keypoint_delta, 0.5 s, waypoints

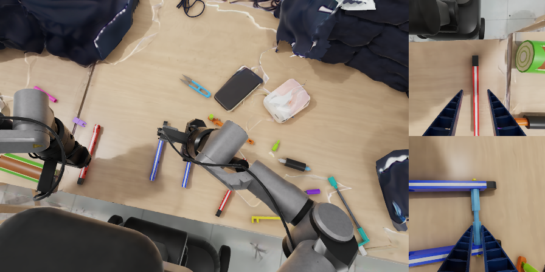R -56 892 197, -35 89 29, 23 -22 95, 13. L -367 849 113, -4 98 -21, -98 0 22, 39. Camera 911, 0 98 22, 100 0 0

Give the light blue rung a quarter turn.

R513497543486496440480515416 L500500500496500501504500499
